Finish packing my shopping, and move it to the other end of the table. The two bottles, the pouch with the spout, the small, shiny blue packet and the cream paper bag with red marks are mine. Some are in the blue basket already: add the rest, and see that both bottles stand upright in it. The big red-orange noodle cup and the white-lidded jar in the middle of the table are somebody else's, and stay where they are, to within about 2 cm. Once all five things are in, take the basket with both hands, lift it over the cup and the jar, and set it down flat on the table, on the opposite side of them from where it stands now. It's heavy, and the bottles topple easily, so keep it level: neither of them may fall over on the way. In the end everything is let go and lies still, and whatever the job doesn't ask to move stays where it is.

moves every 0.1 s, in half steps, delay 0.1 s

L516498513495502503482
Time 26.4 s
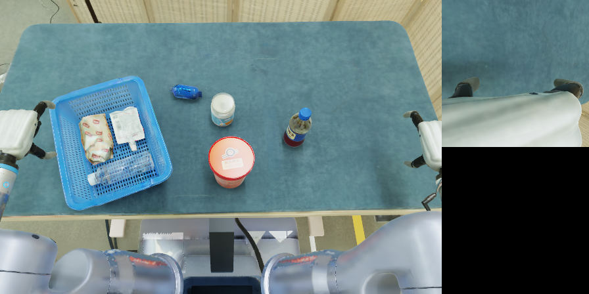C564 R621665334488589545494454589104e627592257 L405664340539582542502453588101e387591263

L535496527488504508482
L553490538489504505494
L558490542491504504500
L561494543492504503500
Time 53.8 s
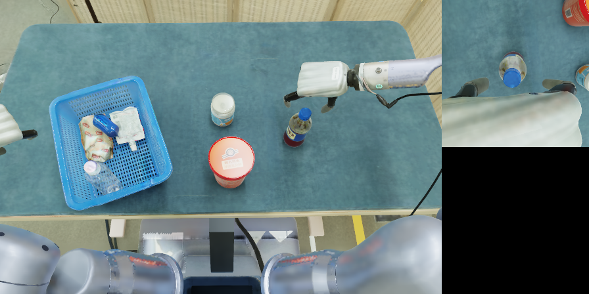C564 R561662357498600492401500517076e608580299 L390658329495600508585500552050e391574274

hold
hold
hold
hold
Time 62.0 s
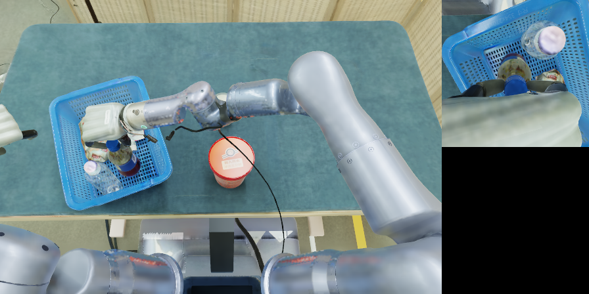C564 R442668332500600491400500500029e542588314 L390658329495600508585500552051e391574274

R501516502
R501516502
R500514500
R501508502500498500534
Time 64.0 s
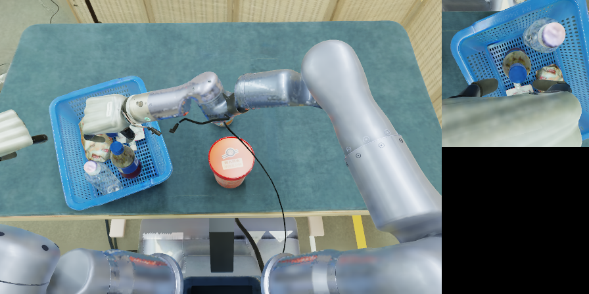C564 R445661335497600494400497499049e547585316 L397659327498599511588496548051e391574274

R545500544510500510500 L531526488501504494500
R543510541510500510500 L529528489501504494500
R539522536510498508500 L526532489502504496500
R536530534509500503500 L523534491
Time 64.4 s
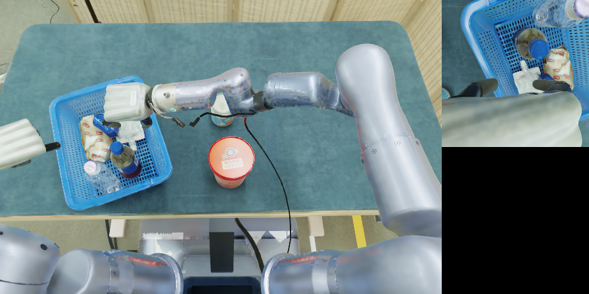C564 R454662344491600502400491497049e559592317 L402665325501599513589493545051e390578274

R521518520 L514522495501500497500
R514518513504500499500 L508516497
R513522515506500498500 L506518498
R516526516505500497500 L506520498501502497500
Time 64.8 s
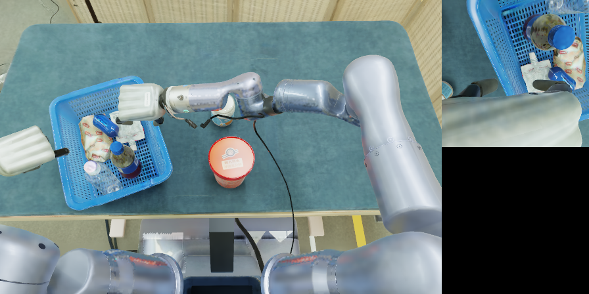C564 R459667348491599508400491496049e563597317 L405669324502599513589492544051e390581274

R511518509 L503514501
R506516505503500498500 L503510501
R505516504 L502510499
R503516505 L502510499
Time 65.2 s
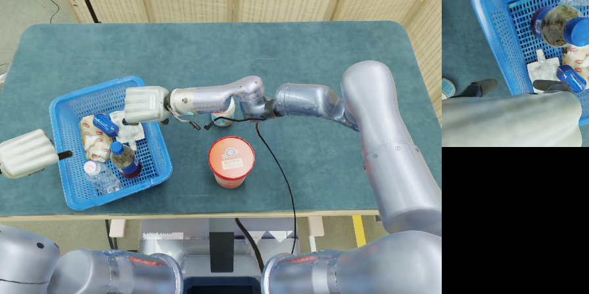C564 R461671350493599510400493496049e563599316 L406672324503599513590491544051e390585274

R503514505502500499500e493498500 L502510499
R501512502e491496501 L500508500
R500510500499502498500 L500510500
R502510503 L501508502
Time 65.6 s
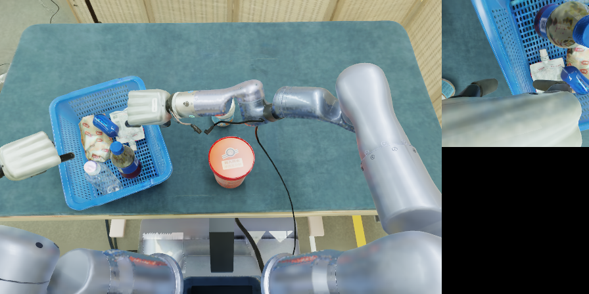C564 R462674351494599512400494496049e562600316 L406674324503599513590491543051e390587274

R500506500
hold
hold
hold
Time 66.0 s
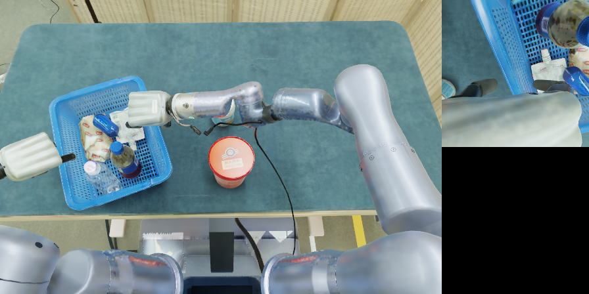C564 R462675351494599512400495496049e561601316 L406675324504599513590491544051e390588274

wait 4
R501512502 L499514498
R501526502 L499528498
R500536500 L502536499
R499538498 L503536501
R501536497 L503534501
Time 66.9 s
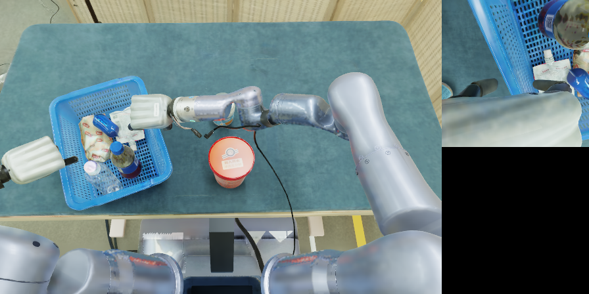C564 R462681352494599513400495496049e560605315 L406681324503599513590491544051e390593273

R501534497 L502532499
R495526496 L506524501
R491520494 L511518502
R494510495500498500460 L507510503500500500460
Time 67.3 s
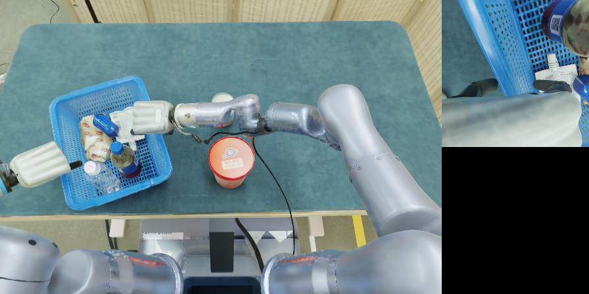C564 R462687351495599512400495496049e558610313 L406687324503599513589491544051e391600273

R498502497500500500460 L503504501500500500460
R500500500500500500474 L501500502500500500471
R501498502500500500490 L498500501500500500488
R501498504500502500492 L497500499500500500495
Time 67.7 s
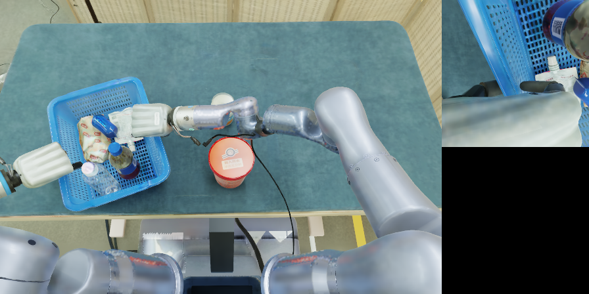C564 R461688350494599512400495495014e557611312 L407688324504599513589491544010e391601273

R501498504500502500492 L497500499500500500495
R501498504500502500492 L499500498500500500495
R502490503 L500490500
R502480503 L500480500
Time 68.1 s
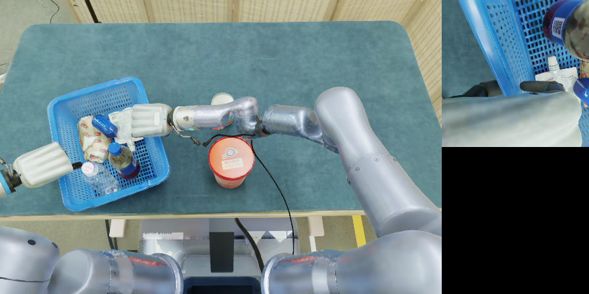C564 R461687350495599512400495496014e557610313 L407688324504599513589491544010e391600273

R502470506 L499470503
R506464508 L502464506
R508464509 L504464509501502502495
R511466509501504502492 L507466510
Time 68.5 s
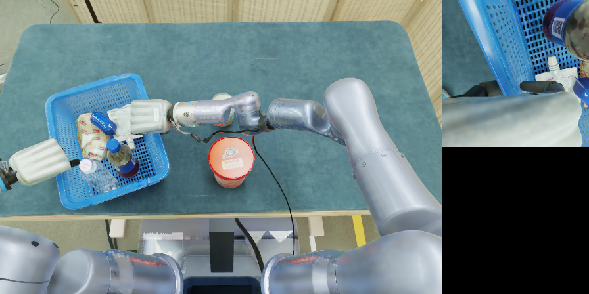C564 R462682350495599512400495496014e560607314 L408682324504599513589490544010e390595274

R507480507 L505480507
R502492506 L499492503
R501496504
R501496504
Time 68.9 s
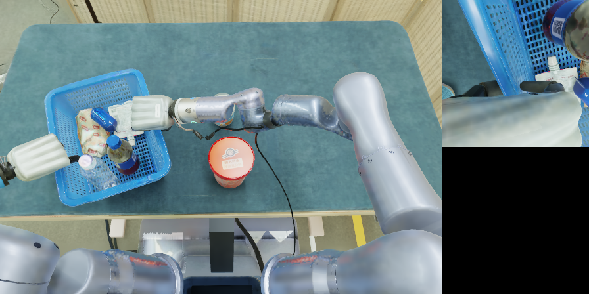C564 R463679351494599512400495497014e562604315 L409679325504599513590491543010e390590275

R501496504
R499496506
R499496506
R501496504
R501498504
hold
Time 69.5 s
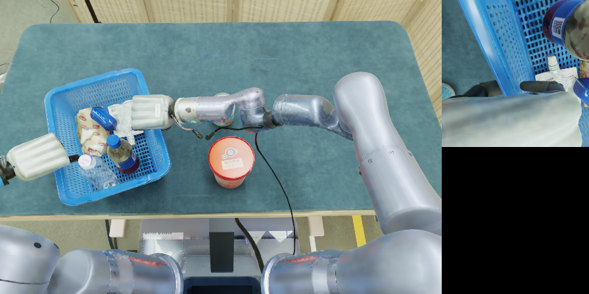C564 R463679351494599513400495497014e562604315 L409679325504599514590491543010e390590275

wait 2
R509486503 L505488504500504500495
R516472506500502500492 L511474509
R527458508500506500492 L523458516500506500495
R536450507499508498493 L528448519498508501495
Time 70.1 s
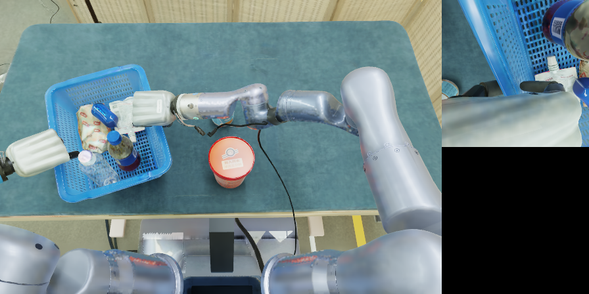C564 R465675352494599512400494498014e565601316 L410675327504599514591490541010e391586276

R544446511502508499493 L535444522500508500495
R545446512502508499493 L539446524500508500495
R550452509500508500493 L542452522500508500495
R553454510502508499493 L546452524501510502495
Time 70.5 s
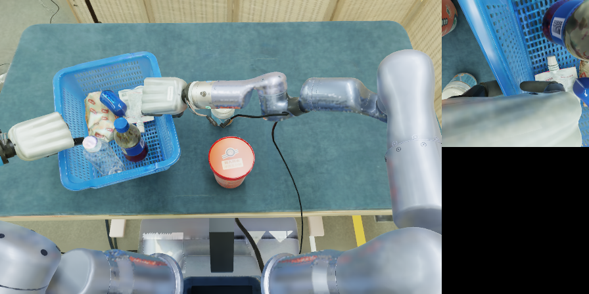C564 R473664353495599512400494504014e575593316 L417664331505599513593490536010e393575280

R558458506502510499493 L549458522500510500495
R561460507502510499493 L552460522500510500495
R562466506500508500493 L555464520498508501495
R563466507500508500493 L558466521501508502495
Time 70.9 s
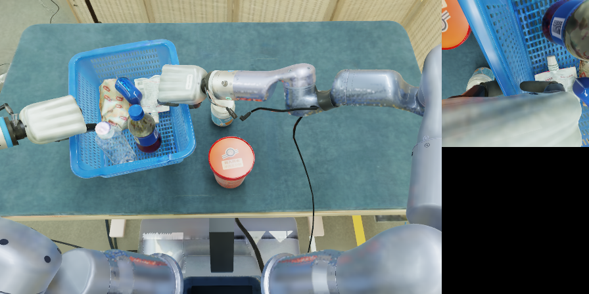C564 R485655354496599513401494510013e586586313 L428655336506599513595490530010e397566283

R566470503502508499493 L560470519501510502495
R567472502502510499493 L561472518500510500495
R567476502500508500493 L562476516500510500495
R569480501500508500493 L562478516500508500495
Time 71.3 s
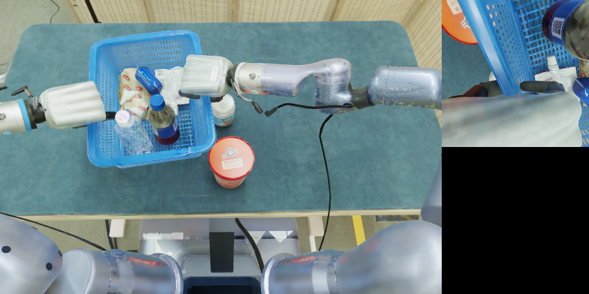C564 R498649354496599513402494516013e596579308 L440649340507599513596490524010e401559285

R570482500502508499493 L565480516498508501495
R570484500501508497493 L566482515498508501495
R570484500501508497493 L566484515501510502495
R571486497500508500493 L566486515501510502495
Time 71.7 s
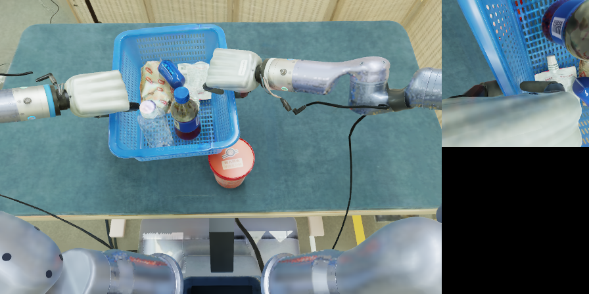C564 R512644354497599513403495522013e605574300 L453644343508599512598490519010e405555288

R573490496500508500493 L568488514501508502495
R571490497502508499493 L567490512500508500495
R570492495502508499493 L567492512500508500495
R573494496499508498493 L570492513500508500495
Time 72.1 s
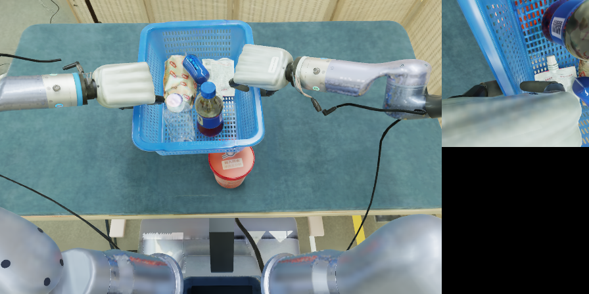C564 R526641354498599514404494528013e613569291 L466642346508599512599490513010e409553291

R574496495499508498493 L570494510498508501495
R574498495500508500493 L571496511499508503495
R573500493500508500493 L571498511501508502495
R573500493499508498493 L570500510500508500495
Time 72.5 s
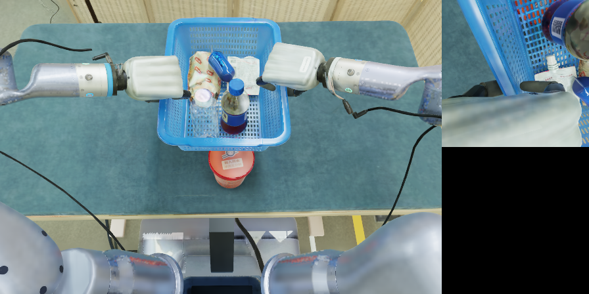C564 R540640353498599514406494533013e617565281 L480640348509599511599491508010e414553295

R573502493499508498493 L571502507500508500495
R573504493500508500493 L572504509500508500495
R574506490500508500493 L572506509500508500495
R574508490499508498493 L572506506501508502495
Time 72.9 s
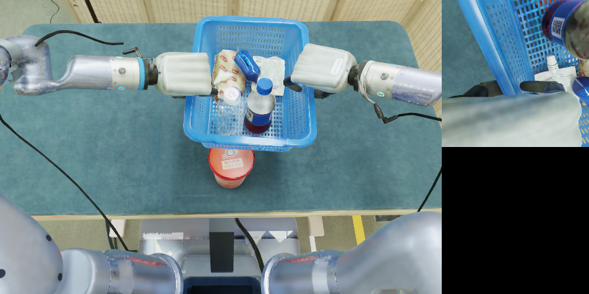C564 R555640352499599514408494538013e619563274 L495640350510599511599490502010e419555301

R572510489499508498493 L571508504499508503495
R572514489499508498493 L571512504498508501495
R571518487500508500493 L572518501500508500495
R571522487500508500493 L570520500500508500495
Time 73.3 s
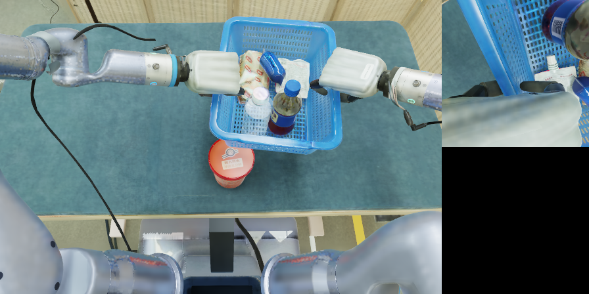C564 R569641350500599514410494543013e621562268 L509641352510599510599490497010e427558307

R569528484497506499493 L568526497498506501495
R569530484497506499493 L567528495501506502495
R565536482500506500493 L565534492501506502495
R561540479500506500493 L564538490498506501495
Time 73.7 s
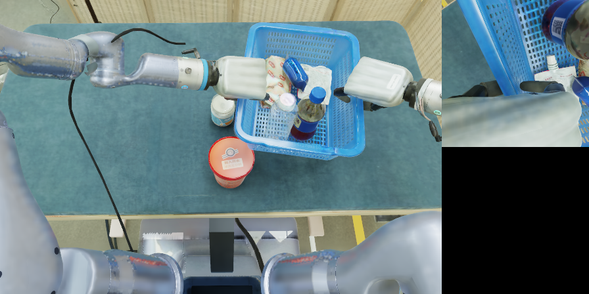C564 R583645347501599514411494546013e623565264 L523646352510599511599490493009e435563312

R559544476497506499493 L559544486
R556546478 L556546486498504501495
R550552477498504501493 L551550482
R547554477 L548554481
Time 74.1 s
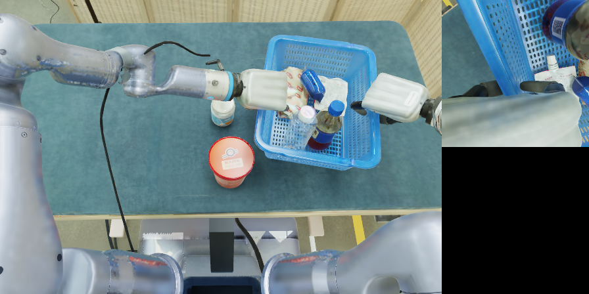C564 R594653344502599514413494549013e625572262 L534654350511599510599490490009e442572316

R543560475 L543558478498502501495
R539560475498504501493 L538560478
R533562474 L534564479
R533564474 L533564477
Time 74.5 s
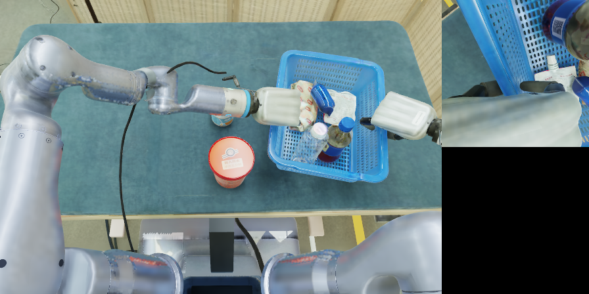C564 R603665340502599514413494550013e626582262 L543665346510599510599491488009e448582318

R528566478e497550514 L528566478
R524562481e495546518 L524562481
R514542488 L514542488497500499495
R508534494 L508534494
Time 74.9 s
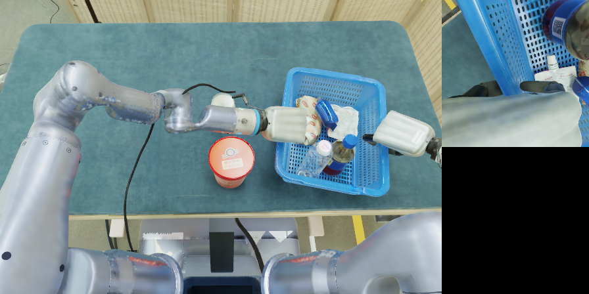C564 R608677336501599514414494550013e626592264 L548676343510599510599491488009e453593318

R506534498 L505534497
R504534495 L504536492
R504522495 L503524493
R503518498 L502520496
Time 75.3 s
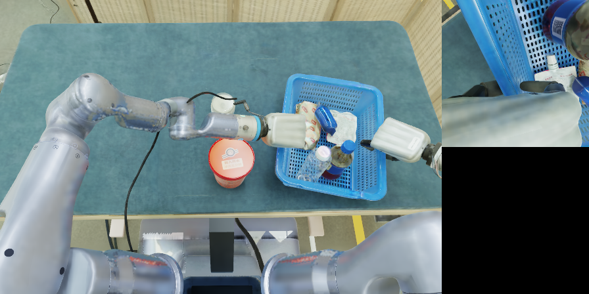C564 R609683335501599514414494550013e625598265 L549682342511599509599490488009e455599317

R502518499 L501520497
R501518497 L499520496
R501514497 L499514496
R500514500 L501514497
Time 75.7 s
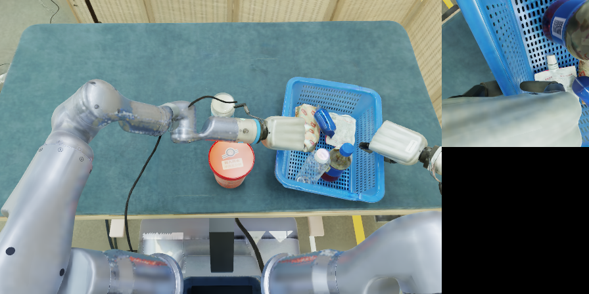C564 R609686335501599514414494550013e624601266 L550685342511599509599490488009e457601316

R500514500e496506512 L499516498
R501516497e495506511 L499518496
R499512496 L498514494
R498510494 L497510492
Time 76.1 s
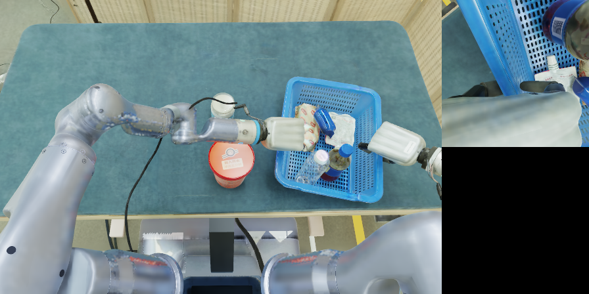C564 R609687336501599515414494550013e623603268 L550687343512599510599490489009e457603315

R498508494 L497510492
R498508494 L497510492
R499508496 L497508492
R499508496 L497508492
R499506496 L498508494
R499506496 L498508494
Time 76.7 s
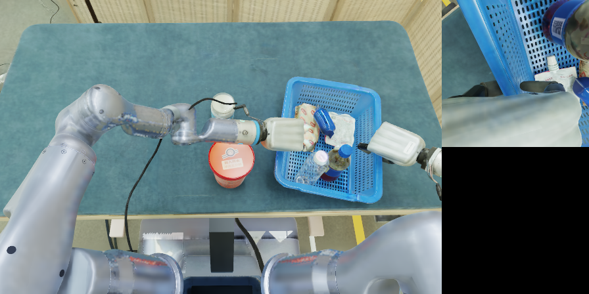C564 R609687335501599515414493550013e623603268 L550687343511599510599490489009e457603315

R499506496497500499540 L498508494499502503540
R499506496497500499540 L498506494499502503540
R499504496499500498530 L501502497500500500532
R488498496499498503513 L506494498501500497516
